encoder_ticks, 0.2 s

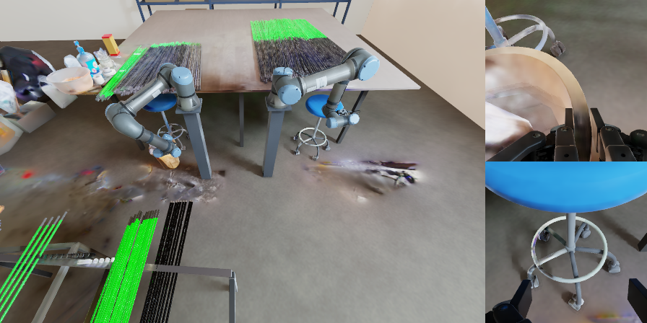R joints -175 -163 -108 7 134 -82, 93 -819 -283, 70 -2 -72, -3 -100 0, 88. L joints 40 -197 -103 -14 58 161, 128 577 -530, 79 -10 -61, -24 -96 -14, 18. Camera -1160 -15 759, 65 -2 -76, -4 -100 0
55,189,822,2128,3574,1115,88,2507,-197,877,1885,2703,3879,18

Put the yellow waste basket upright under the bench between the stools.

55,189,822,2128,3574,1115,88,2519,-197,862,1849,2799,3980,0
